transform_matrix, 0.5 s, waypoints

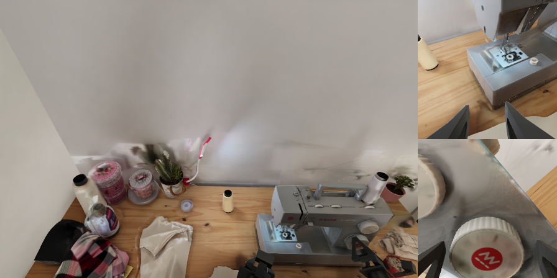R 498 -478 141, 100 -4 1, -3 -71 -71, 89. L 423 -103 187, 81 -41 -42, -45 -89 0, 35. Base. Camera 153 62 877, 79 0 -61, 1 -100 1
right matrix: -0.034 -0.027 0.999 0.498 -0.706 -0.707 -0.043 -0.478 0.707 -0.707 0.005 0.141; gripper: 0.089
left matrix: 0.374 -0.454 0.809 0.423 -0.195 -0.891 -0.410 -0.103 0.907 -0.005 -0.422 0.187; gripper: 0.035
base: 0.000 0.000 0.000

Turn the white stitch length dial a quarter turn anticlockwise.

right matrix: -0.040 -0.027 0.999 0.465 -0.708 -0.705 -0.047 -0.477 0.705 -0.709 0.009 0.195; gripper: 0.083
left matrix: 0.374 -0.454 0.809 0.423 -0.195 -0.891 -0.410 -0.103 0.907 -0.005 -0.421 0.187; gripper: 0.036
base: 0.000 0.000 0.001
